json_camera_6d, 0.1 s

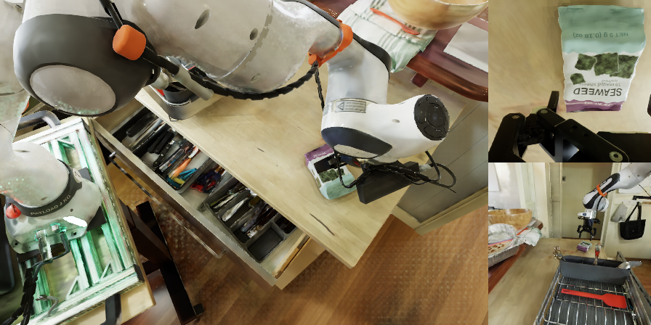R 228 -1 784, -13 19 97, -92 35 -19, 85. Camera 778, 1 -46 -89
{"arm": {"position": [0.228, -0.001, 0.784], "rotation": [0.373, 0.918, -0.134, -0.919, 0.346, -0.191], "gripper": 0.085}}

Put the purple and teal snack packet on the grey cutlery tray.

{"arm": {"position": [0.227, 0.003, 0.792], "rotation": [0.373, 0.918, -0.134, -0.918, 0.345, -0.193], "gripper": 0.085}}
